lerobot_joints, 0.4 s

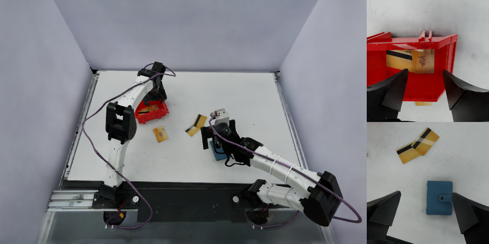R joints 45 62 42 -24 23 20, 247 -133 132, 75 20 -63, 26 -97 1, 95. L joints -20 136 126 -64 -15 -36, 482 162 73, 34 16 -93, 34 -94 -4, 63. Camera -164 9 946, 51 0 -86, 0 -100 0
{"right_j1.pos": 45.2, "right_j2.pos": 62.2, "right_j3.pos": 42.0, "right_j4.pos": -23.8, "right_j5.pos": 23.4, "right_j6.pos": 20.1, "right_grip.pos": 100, "left_j1.pos": -19.7, "left_j2.pos": 135.7, "left_j3.pos": 125.6, "left_j4.pos": -64.2, "left_j5.pos": -14.8, "left_j6.pos": -36.4, "left_grip.pos": 67}

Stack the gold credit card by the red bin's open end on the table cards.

{"right_j1.pos": 45.2, "right_j2.pos": 62.2, "right_j3.pos": 42.0, "right_j4.pos": -23.8, "right_j5.pos": 23.4, "right_j6.pos": 20.1, "right_grip.pos": 100, "left_j1.pos": -18.7, "left_j2.pos": 137.6, "left_j3.pos": 120.3, "left_j4.pos": -59.1, "left_j5.pos": -12.8, "left_j6.pos": -34.3, "left_grip.pos": 67}
